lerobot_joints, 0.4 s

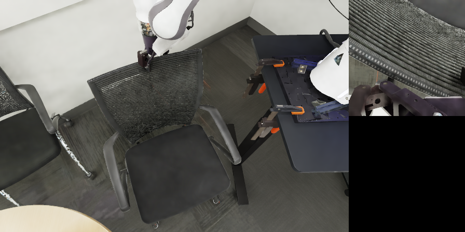R joints -8 44 -6 -106 7 148 28, 606 -151 164, -2 1 -100, 73 68 -1, 88. Camera 560 415 755, -2 -48 -87, -100 4 0
{"j1.pos": -8.3, "j2.pos": 43.6, "j3.pos": -6.2, "j4.pos": -105.9, "j5.pos": 6.7, "j6.pos": 148.0, "j7.pos": 27.8, "grip.pos": 100}

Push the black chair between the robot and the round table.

{"j1.pos": -5.4, "j2.pos": 40.6, "j3.pos": -7.9, "j4.pos": -111.2, "j5.pos": 9.0, "j6.pos": 151.3, "j7.pos": 36.9, "grip.pos": 100}
